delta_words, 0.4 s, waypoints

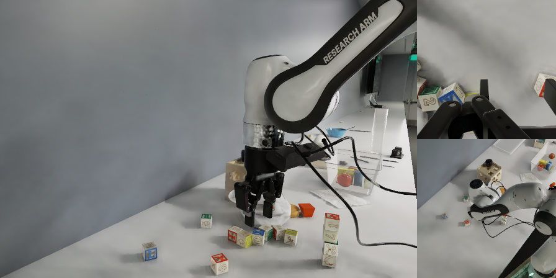R 118 288 577, 0 100 2, -76 1 -65, 58. Camera 413, 0 19 98, 100 -2 0

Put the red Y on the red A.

R left 86 down 68 near 10 tipnear 1 cw 15 close 1
